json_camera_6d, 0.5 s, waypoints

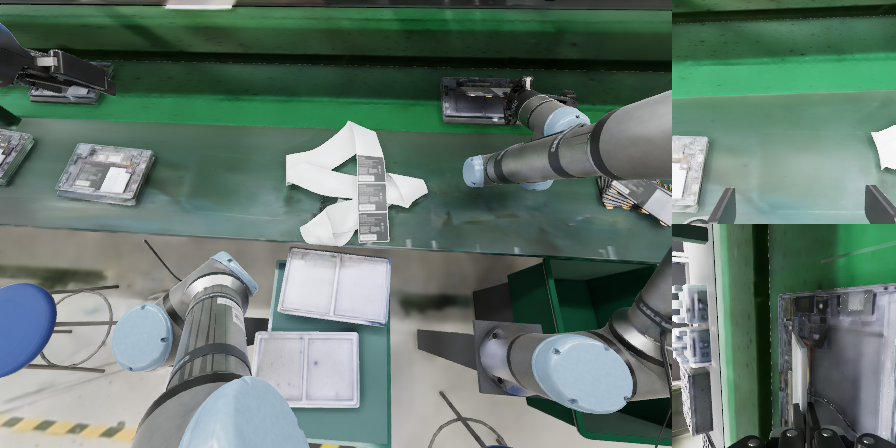R 517 -388 831, 7 -60 79, -1 79 61, 5. L -391 -214 434, 6 -15 99, 100 8 -5, 87. Camera 753, -4 -34 -94
{"right": {"position": [0.517, -0.388, 0.831], "rotation": [0.997, 0.051, -0.053, -0.009, 0.795, 0.607], "gripper": 0.005}, "left": {"position": [-0.391, -0.214, 0.434], "rotation": [0.066, -0.985, -0.159, 0.996, 0.075, -0.052], "gripper": 0.087}}

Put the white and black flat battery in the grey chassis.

{"right": {"position": [0.516, -0.384, 0.844], "rotation": [0.997, 0.052, -0.053, -0.009, 0.795, 0.607], "gripper": 0.000}, "left": {"position": [-0.391, -0.214, 0.434], "rotation": [0.066, -0.985, -0.159, 0.996, 0.075, -0.052], "gripper": 0.087}}
